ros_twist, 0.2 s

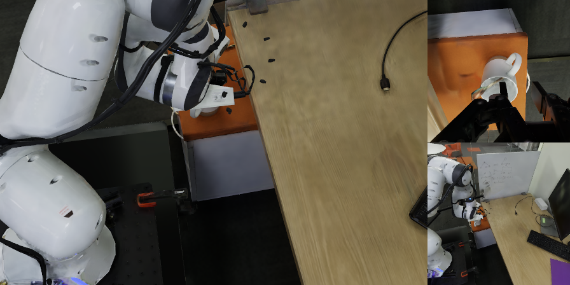R 406 -290 11, 22 -6 -97, 6 100 -5, 36. Camera -329 -210 1121, 47 -7 -88, -16 -99 0

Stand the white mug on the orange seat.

twist: {linear: {x: -0.002, y: -0.002, z: -0.002}, angular: {x: 0.00, y: 0.00, z: 0.00}}
gripper: {position: 0.036}
